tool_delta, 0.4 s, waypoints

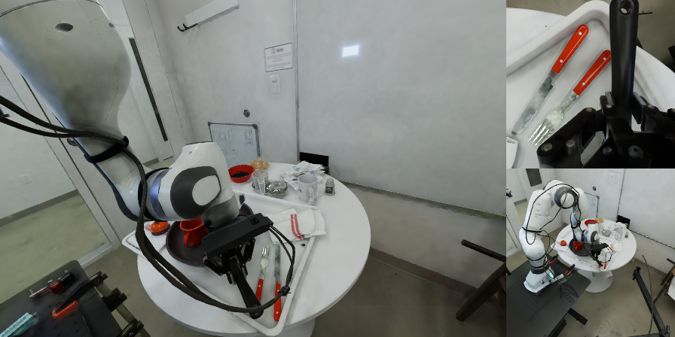R -100 445 308, 9 97 -22, -89 -2 -45, 26. Camera 517, -6 44 90, 99 14 0

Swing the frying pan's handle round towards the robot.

R444605479483502568474
